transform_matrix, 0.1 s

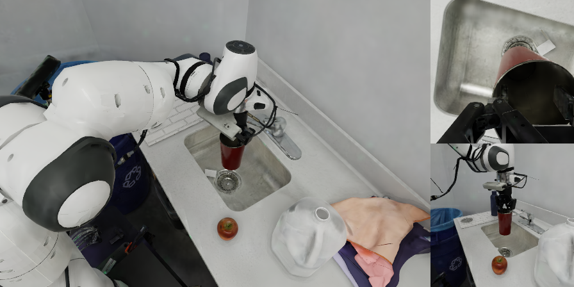R 567 36 155, 0 0 -100, 0 100 0, 56. Camera 119 -313 874, 44 42 -79, 69 -72 0
matrix: -1.000 0.003 -0.003 0.567 0.003 1.000 0.003 0.036 0.003 0.003 -1.000 0.155; gripper: 0.056

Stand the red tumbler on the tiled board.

matrix: -1.000 0.011 -0.003 0.553 0.011 1.000 0.003 0.094 0.003 0.003 -1.000 0.162; gripper: 0.088
